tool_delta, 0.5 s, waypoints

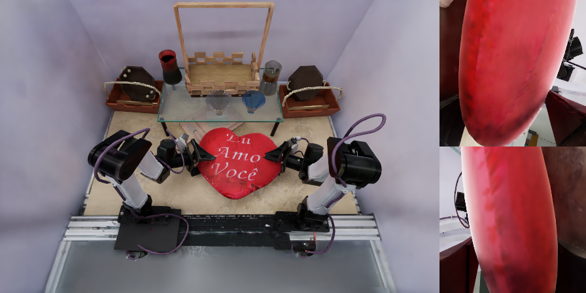R 196 800 374, -84 25 48, 22 97 -13, 72. L -42 808 365, 86 37 35, 33 -93 16, 90. Camera 857, 1 88 48, 100 -1 0

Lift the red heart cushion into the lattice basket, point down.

R503501499500501500461 L509511515495489505501
